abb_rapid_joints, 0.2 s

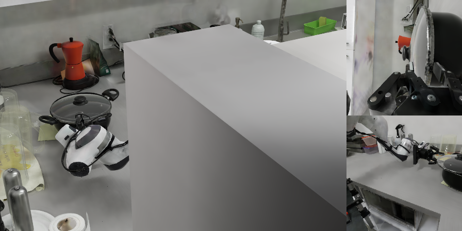R joints 25 81 -36 -64 -55 103 41, 711 -207 117, 1 -100 1, -2 -1 -100, 43. Camera 570 1456 1025, -11 -87 -48, -99 13 0
MoveAbsJ [25.5,80.6,-35.7,-63.6,-54.5,103.1,41.5], vmax, fine, tool0;
g_MoveTo 43.5;

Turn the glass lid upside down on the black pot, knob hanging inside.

MoveAbsJ [26.2,79.3,-36.0,-66.4,-55.3,105.7,43.3], vmax, fine, tool0;
g_MoveTo 2.9;
